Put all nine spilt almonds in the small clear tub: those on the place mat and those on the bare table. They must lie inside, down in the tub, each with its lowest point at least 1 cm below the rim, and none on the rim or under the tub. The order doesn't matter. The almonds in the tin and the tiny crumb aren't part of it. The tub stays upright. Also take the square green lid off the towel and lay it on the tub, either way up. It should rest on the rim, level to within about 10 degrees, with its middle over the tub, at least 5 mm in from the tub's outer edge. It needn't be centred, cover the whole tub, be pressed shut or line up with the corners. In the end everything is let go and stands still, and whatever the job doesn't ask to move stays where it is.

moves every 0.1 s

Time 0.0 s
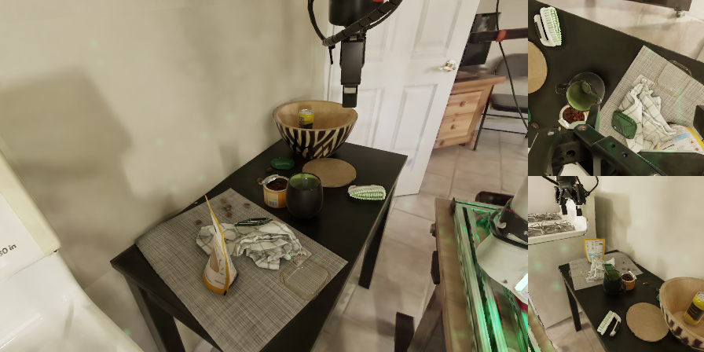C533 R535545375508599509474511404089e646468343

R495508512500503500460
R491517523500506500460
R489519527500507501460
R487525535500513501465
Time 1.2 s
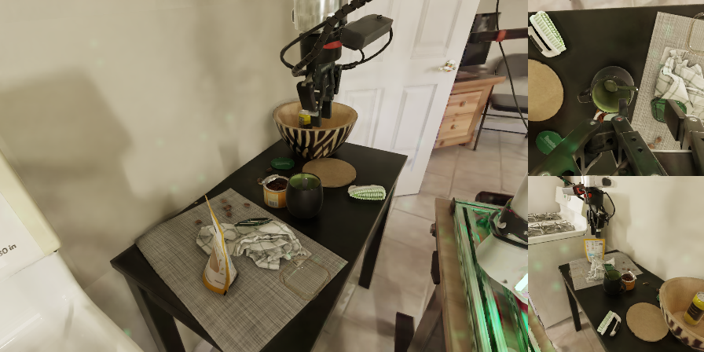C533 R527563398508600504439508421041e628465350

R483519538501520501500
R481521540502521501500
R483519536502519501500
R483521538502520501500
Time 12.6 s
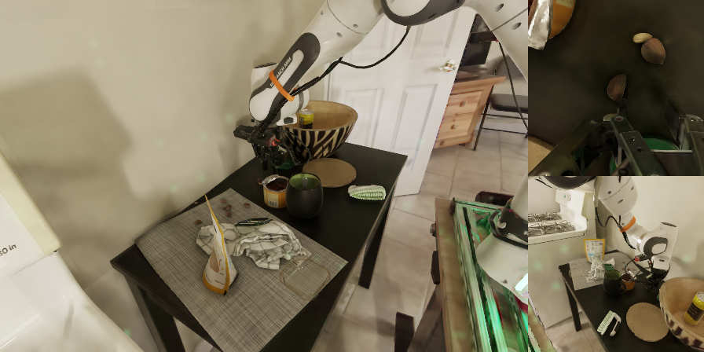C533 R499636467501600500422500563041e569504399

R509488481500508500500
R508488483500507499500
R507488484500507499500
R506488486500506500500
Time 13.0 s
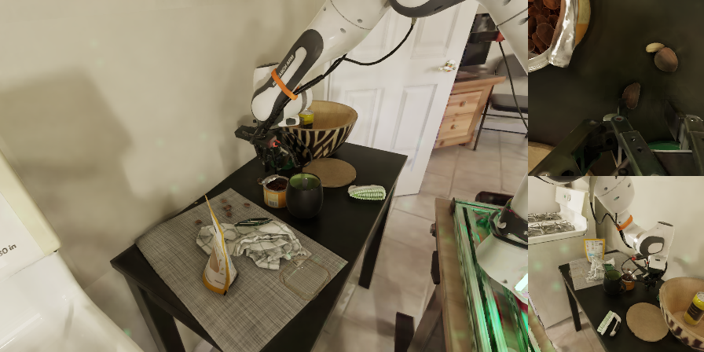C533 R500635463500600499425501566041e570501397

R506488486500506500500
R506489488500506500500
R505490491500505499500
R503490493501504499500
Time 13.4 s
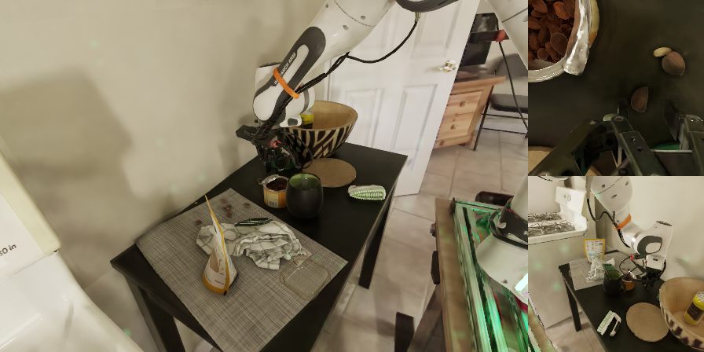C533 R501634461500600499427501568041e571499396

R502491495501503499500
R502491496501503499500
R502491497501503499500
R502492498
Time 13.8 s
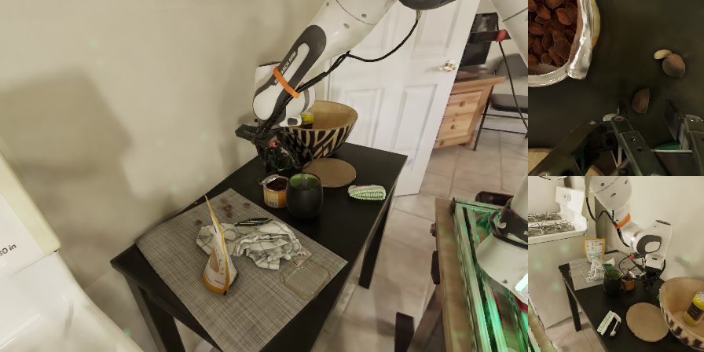C533 R501633460500600499428501569041e571499395

R503494499
R503496499
R503499500
R502501501
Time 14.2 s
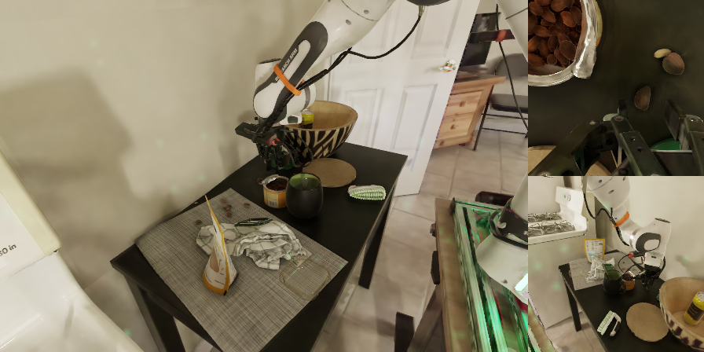C533 R502632460500600499429500570041e572497394

R501501501
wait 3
R500504501
R500507501
R500510501
R499513501
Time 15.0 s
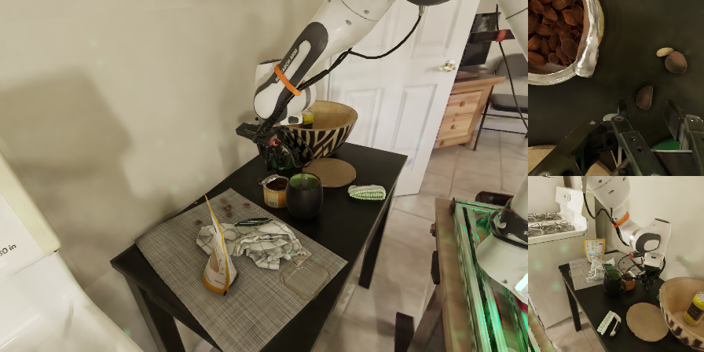C533 R502632460500600499429501570041e571497394

R499515502
R498513502
R497511503
R495508504
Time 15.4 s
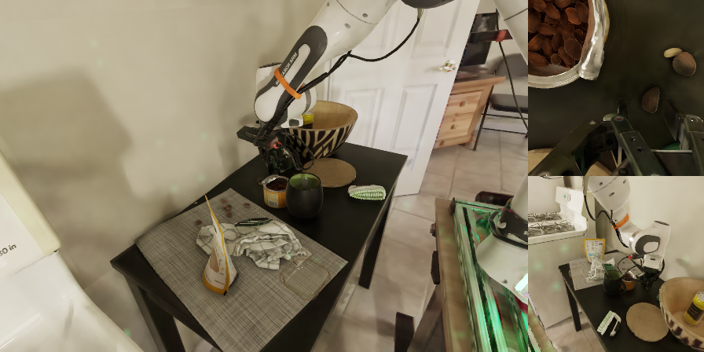C533 R503634459502600498429502570041e571498395

R495506505
R494506505
R494508505
R494510505
R494512504
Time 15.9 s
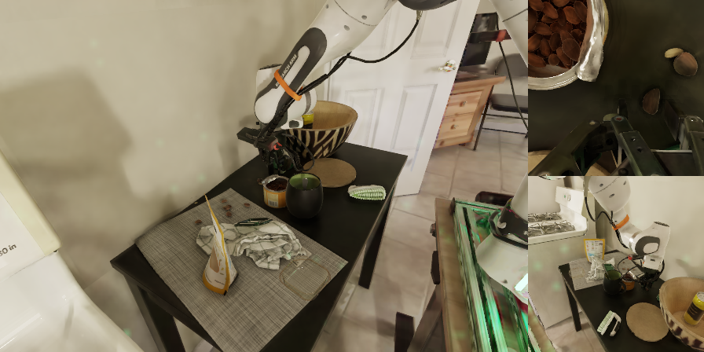C533 R503636459502600499429502570041e571499395

R495512504
R494512504
R494511504
R494511504
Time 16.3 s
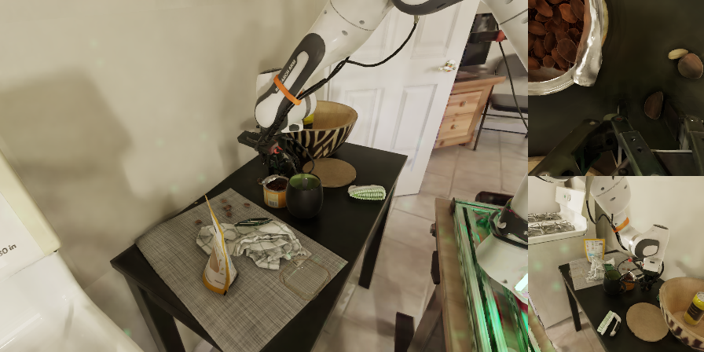C533 R503638459502600499429502570041e570500395

R494511504
R494511503
R494511503
R494513503
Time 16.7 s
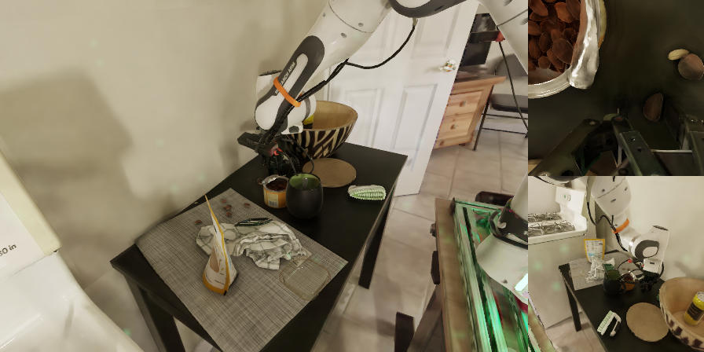C533 R503639460502600499429502570041e569501396

R494516502
R500500500500500500500
hold
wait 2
R500500500500500500460
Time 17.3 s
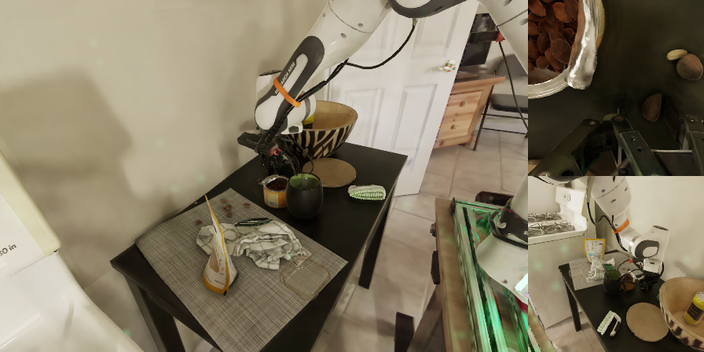C533 R503639460501600500429501570039e569501396

R500500500500500500460
R501500499500500500463
R501501499500500500472
R502501498500500499481
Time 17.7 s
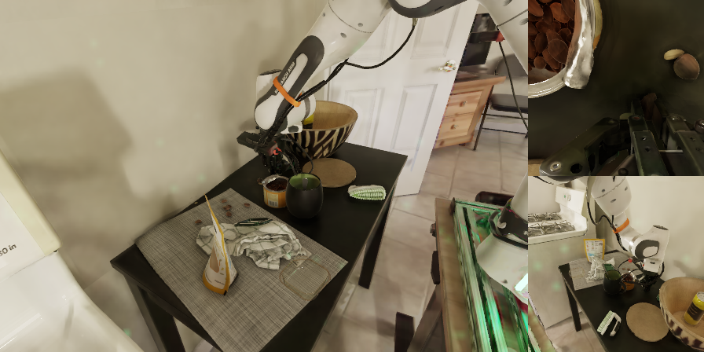C533 R503639460501600500429501570016e569501396

R502501498500500499485
R502501498500500500485
R502501499499500500485
R502501499
R502501499
R502501499
R502501499
R502501499
R502501499
R497479495499499500490
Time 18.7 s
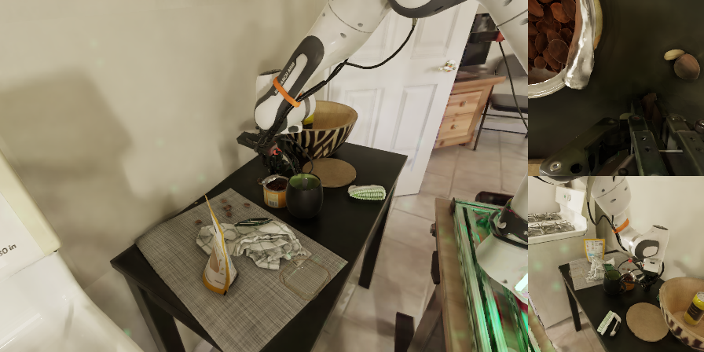C533 R503639460501600500429501570016e569501395

R493456492499498500490
R482438483500490500490
R472424475500482501490
R471432466500478501490
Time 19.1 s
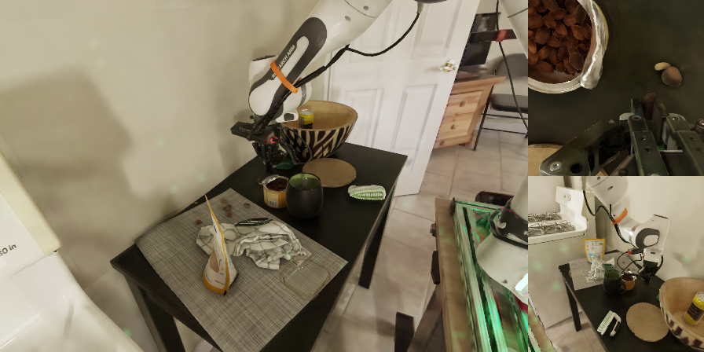C533 R498627456502600499423502564016e571495392

R475445461500478501490
R482459460501479500490
R491474472501484500490
R495482470501485500490
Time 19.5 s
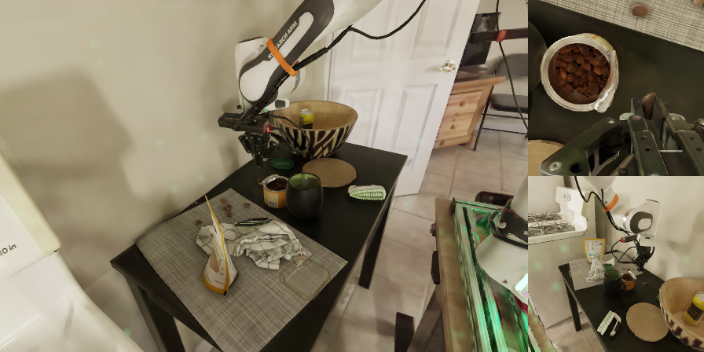C533 R491616444502600499413502549016e574489386

R497485466501484500490
R497484459501482501490
R496484467501485501490
R499483466502484502490
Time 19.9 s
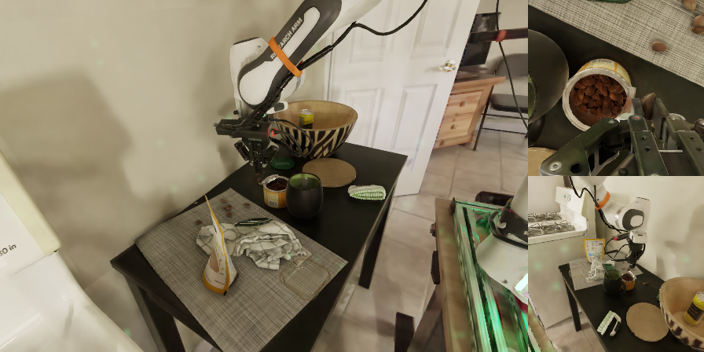C533 R491615432503600498407504536016e576486382

R502484465502483503490
R505485461502481503490
R504486470502485503490
R506486468502485503490
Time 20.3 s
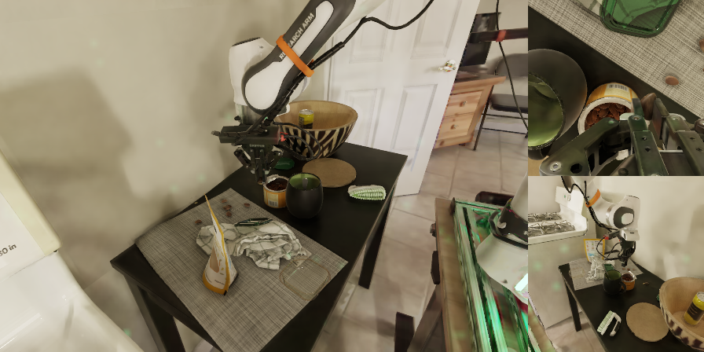C533 R493614421504600498403505522016e579482378

R508486467502484504490
R509486462502482504490
R507486470502485504490
R508486469502485504490
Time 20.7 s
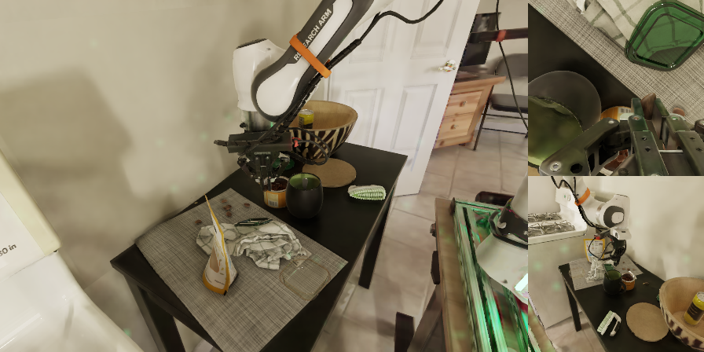C533 R496614409504600498400505509016e582478374

R509486468502483504490
R511486463502482504490
R507486471502485504490
R508486469502485504490
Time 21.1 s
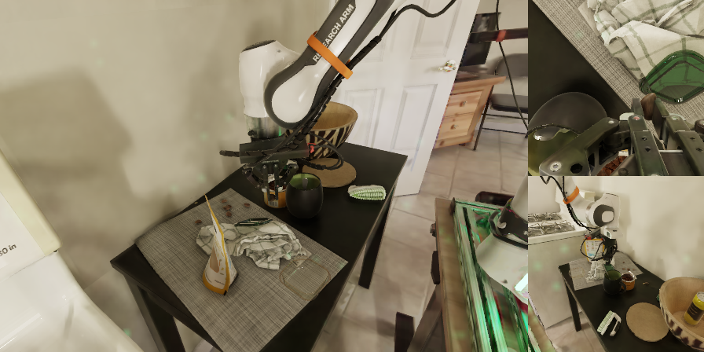C533 R500613398505600498400505494016e586475370

R509486468502483505490
R511487464502482505490
R508488472502485505490
R508488471502485504490
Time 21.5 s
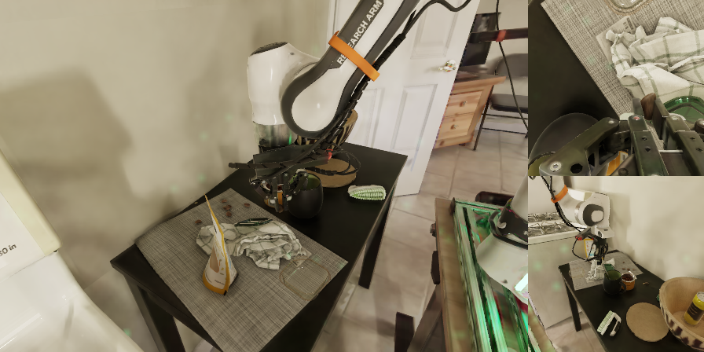C533 R505613387505600498402504480016e591472366

R508488469502484504490
R509488464502482505490
R505488472502485505490
R506491470502485505490
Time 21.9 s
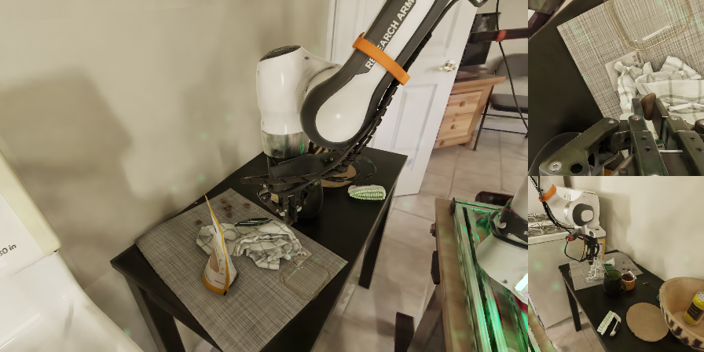C533 R510613376505600498406504467016e594470363

R506493469502483505490
R506496463501482505490
R502495471501485505490
R498502472501485505490
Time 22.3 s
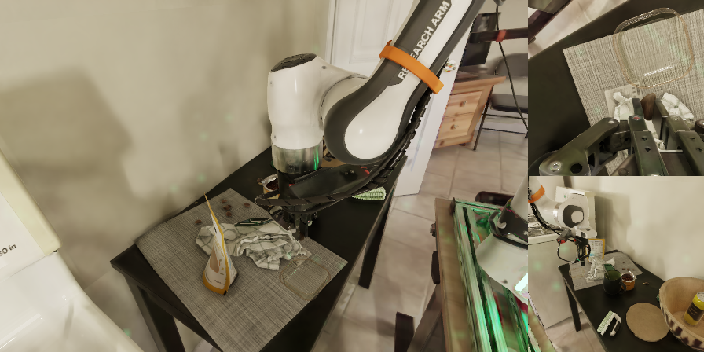C533 R514615366505600499412504453016e596469360

R494509473501484505490
R491516470501481505490
R489514476500485504490
R486523483500490504490
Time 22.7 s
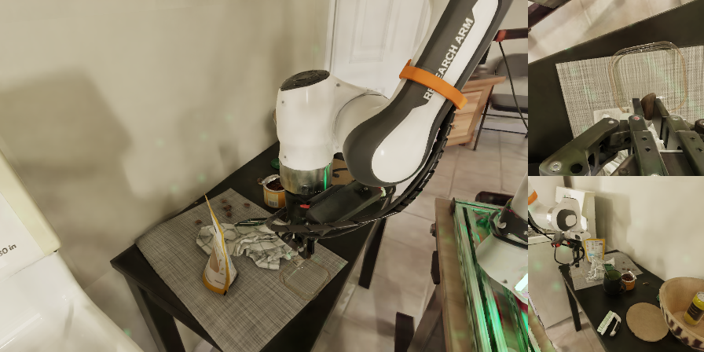C533 R516619357504600500419503441016e594470359

R482532489500494504490
R481541492500496504490
R481534494500498503490
R481528496
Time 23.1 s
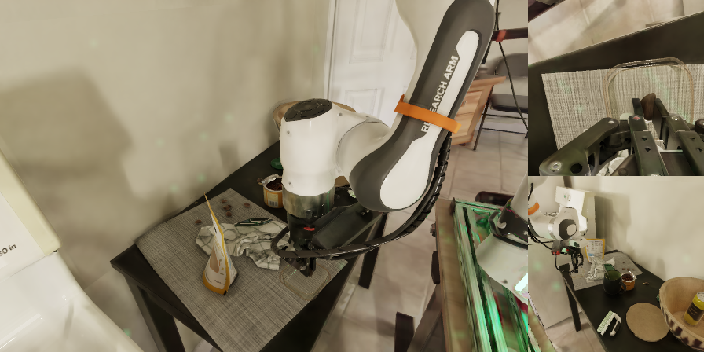C533 R517628355504600500422503438016e587473360

R478521498500500503490
R477514499500501504490
R477510500500501504490
R478505500500500504514
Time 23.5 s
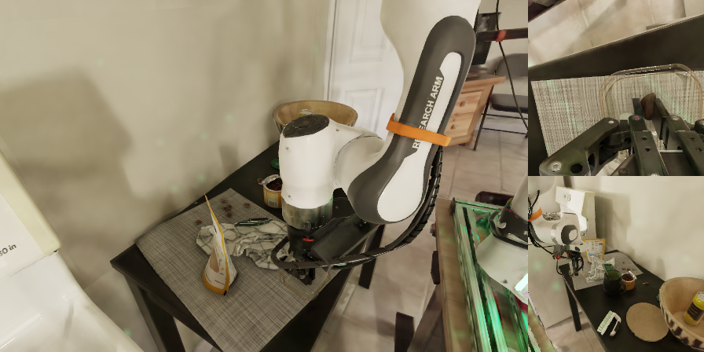C533 R517635355504600499422503438016e581477361

R478502500501500504508
R487479500501500504508
R496457500501500504500
R497458500501501504500
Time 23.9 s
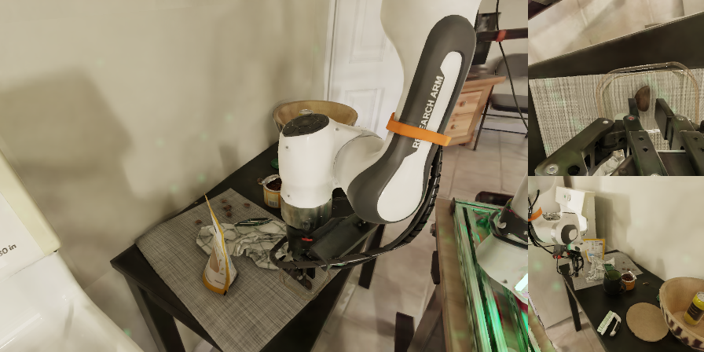C533 R516633354503600500422502438023e582476361

R499463501500500503500
R498473503
R497483504
R494488503
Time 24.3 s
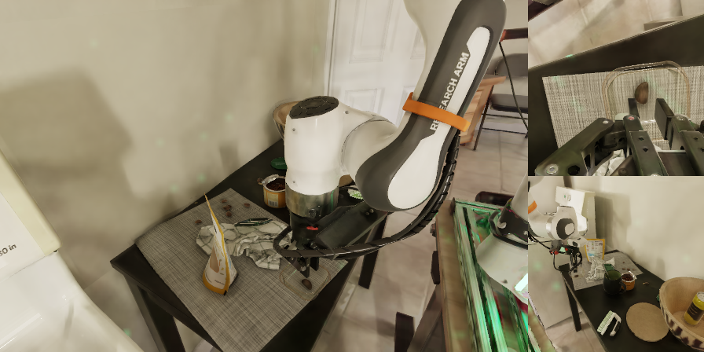C533 R518627354502600500422502438023e589472359

R493491503
R493491502
R494493501
R495495500
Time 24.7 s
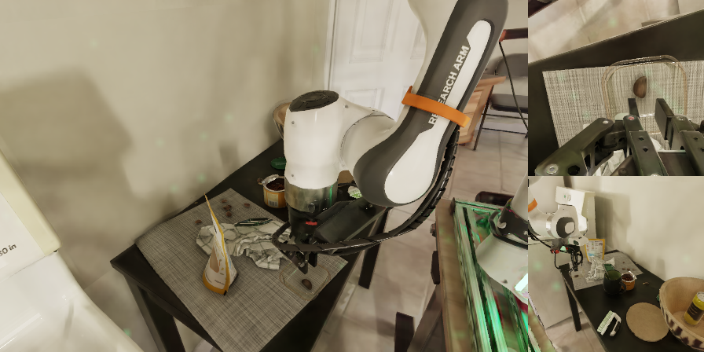C533 R517625355501600500422501438023e590472359

R496498499
R497500499
R498501500
R499502500
R499502500
R499502500
R499502500
R499502500
R499502500
R499502500
R500502500
R500502500
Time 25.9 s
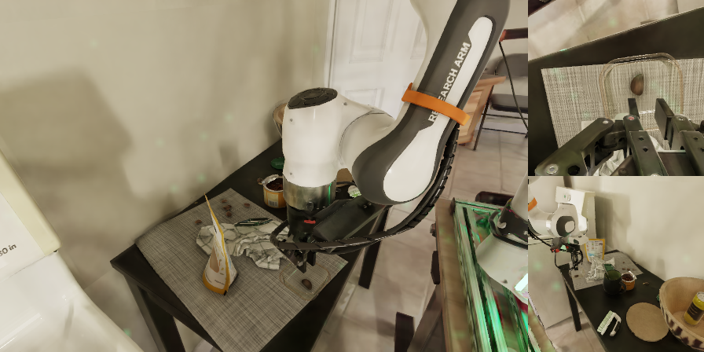C533 R516624355501600500422500437023e591472359

hold
hold
hold
hold
hold
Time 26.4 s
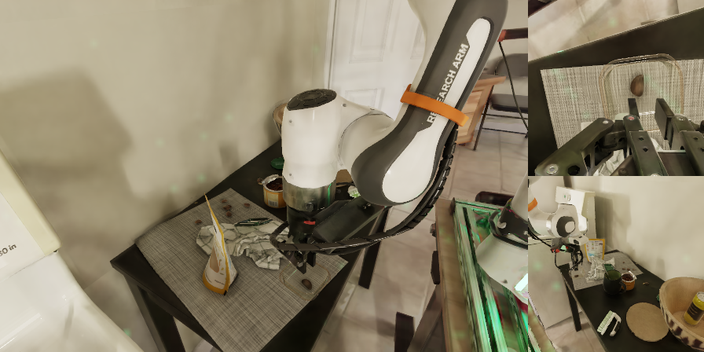C533 R516625355501600500422501437023e590472359

R490480509500503500516
R481461517500505500516
R474456527501506500513
R472457533501506501500
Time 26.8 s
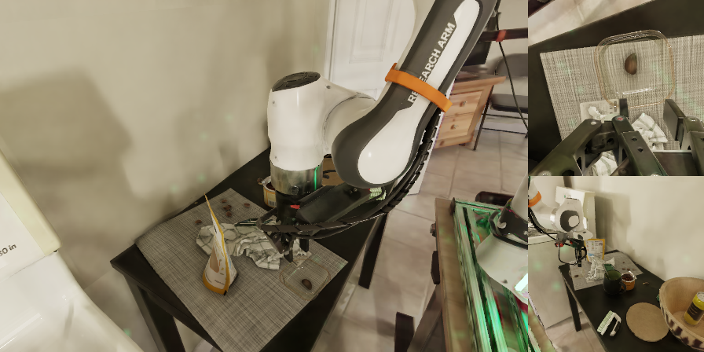C533 R510618360501600499419501441039e592471360

R474464534501507501500
R483478524501505500500
R483487525501505500500
R480492527500505500500
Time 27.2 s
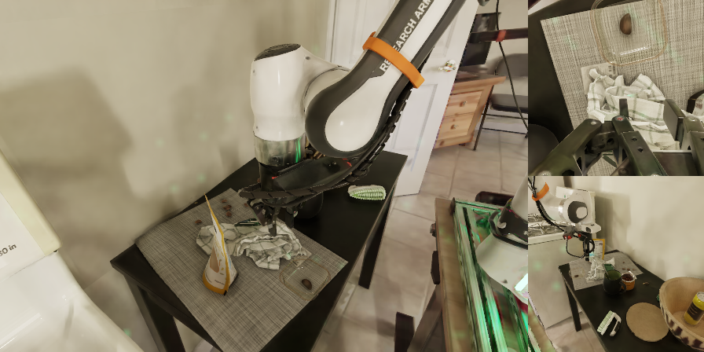C533 R503610369500600500415500447039e594470361

R475495533500506499500
R479499528500504499500
R477503529500504499500
R475506530500505499500
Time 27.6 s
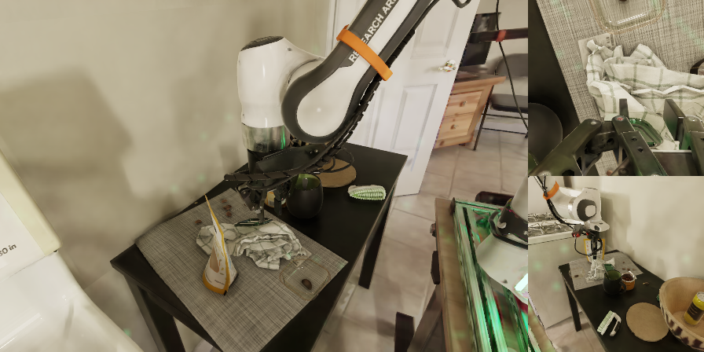C533 R497609378500600500412500452039e590472364

R471507534500506499500
R476506528500504499500
R475509529501505499500
R474512530501505499500
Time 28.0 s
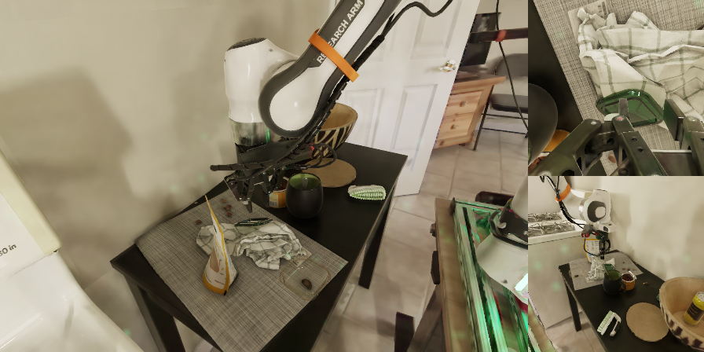C533 R490610387500600499410499457039e584476368

R471514533501506499500
R476512527501505499500
R475514528501505499500
R473516529501506499500
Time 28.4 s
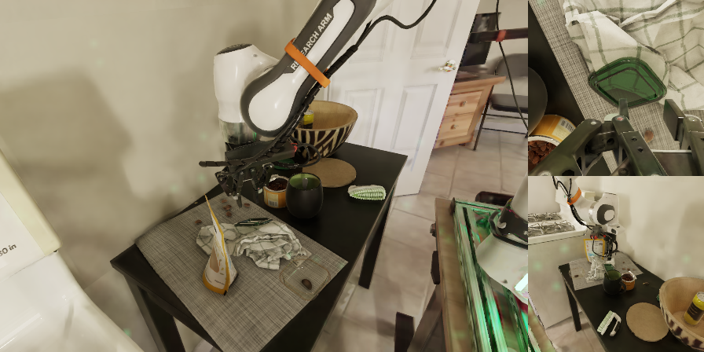C533 R484614396500600499408499461039e578481372

R470518532501506499500
R476515526501506499500
R475518526501506499500
R474520527501507499500
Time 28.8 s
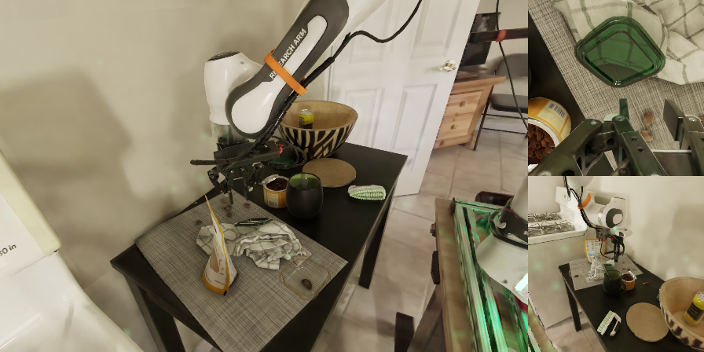C533 R477618405500600499406499465039e572487376

R472521528501508499500
R476518523501507499500
R480521517500506499500
R485522511500505499500
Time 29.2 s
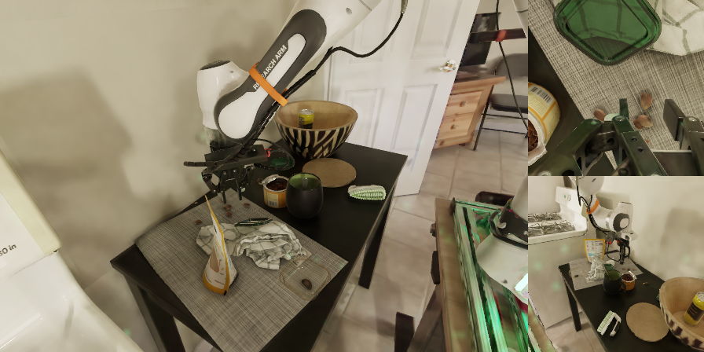C533 R472624412500600499405500470039e566494379

R488522507500504499500
R490519504500503499500
R492516503501503499500
R493512503501503500500
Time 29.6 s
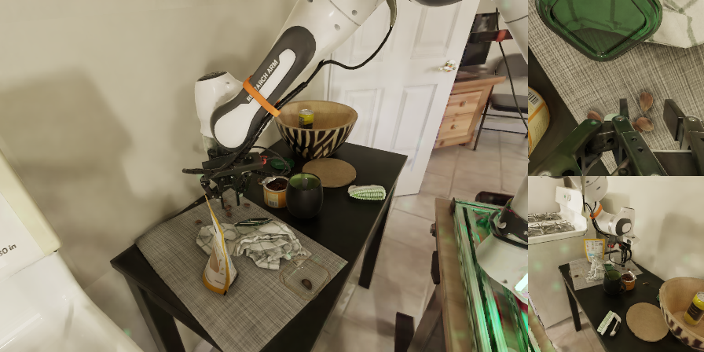C533 R470630414501600499404501470039e563499381

R493510503501503500500
R494509502501503500500
R493509502501503500500
R494509502501503500500
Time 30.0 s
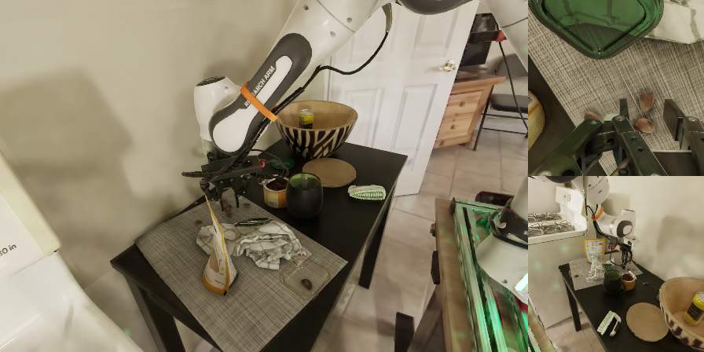C533 R469632415501600499404501471039e562501382

R495507501501503500500
R496504500501503501500
R496502500
R496501499
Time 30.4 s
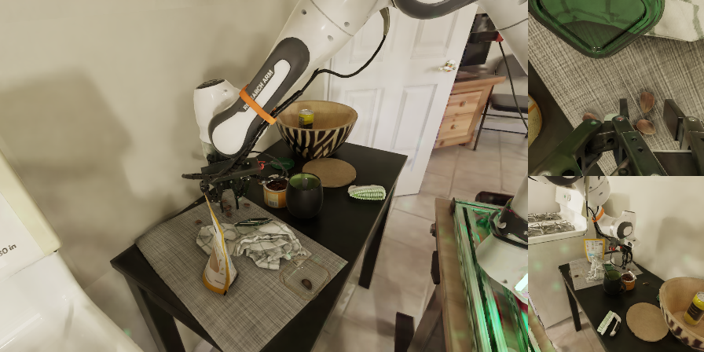C533 R469634415502600499404501471039e561502382

R496500499
R496500499
R497501499
R497501499
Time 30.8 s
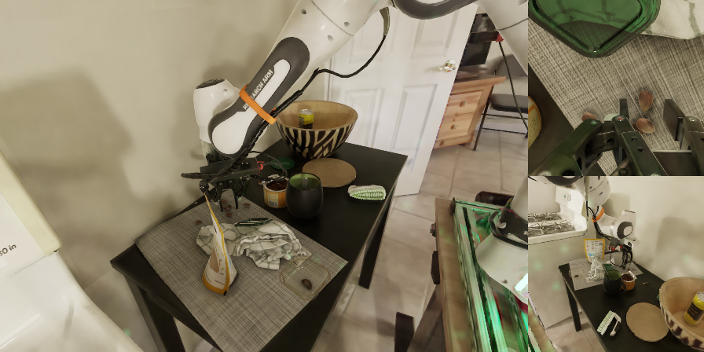C533 R468633415501600499404501473039e561502382

R498501499
R499501498
hold
hold
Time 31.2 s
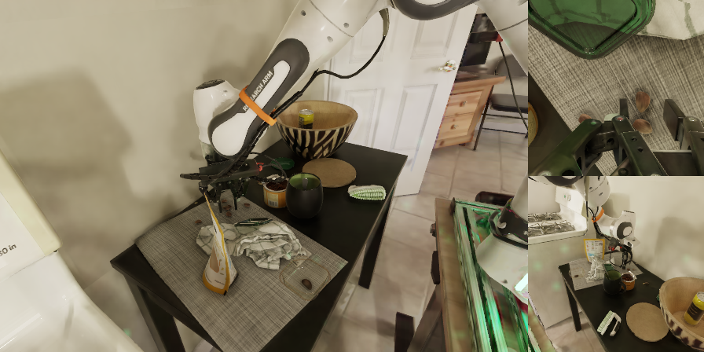C533 R468634415500600499403500474039e561502382

hold
hold
R501500502
R501500502
R501500502
R501500502
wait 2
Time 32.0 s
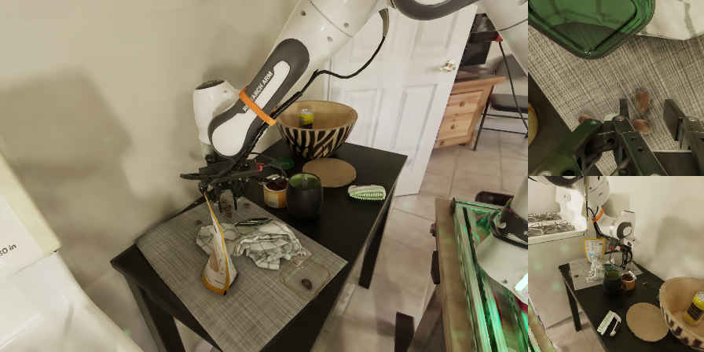C533 R468634415500600499404500474039e561502382

hold
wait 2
R500503500
R500506499
R500506499
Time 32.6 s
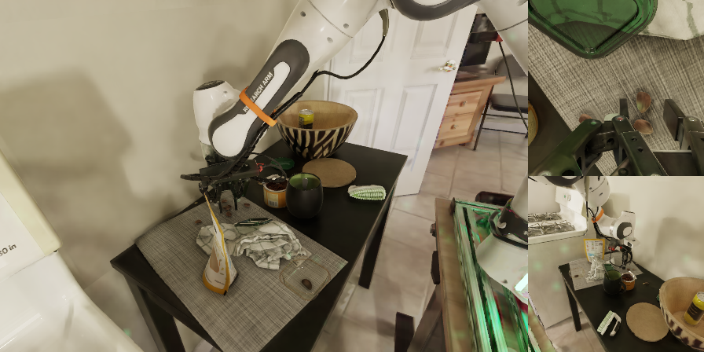C533 R468634415501600500404500473039e560502382

R499508500
R499508500
R498509500
R498509500
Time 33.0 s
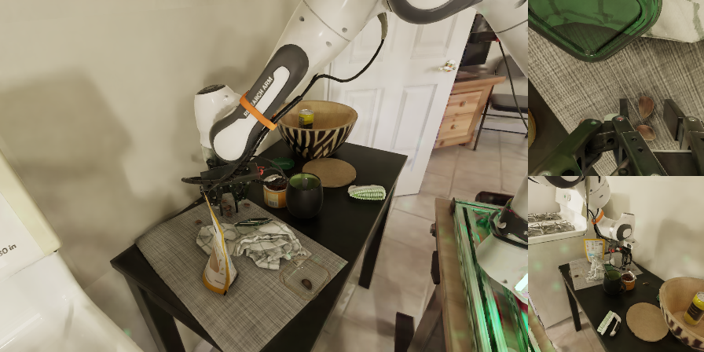C533 R468637415501600499404500473039e560504382

R498509500
R497509501
R497508501
R497508501
